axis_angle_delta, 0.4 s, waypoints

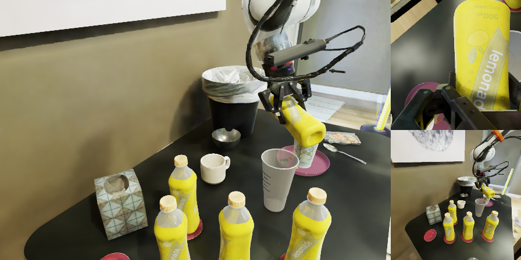R 440 -56 270, -42 3 -90, 53 82 -22, 61. Camera 219 573 564, 61 -65 -46, -75 -66 -5

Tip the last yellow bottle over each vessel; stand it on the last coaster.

position: -4.5 -5.8 -1.1; rotation: -0.70 0.69 0.18 5.2; gripper: 2.1
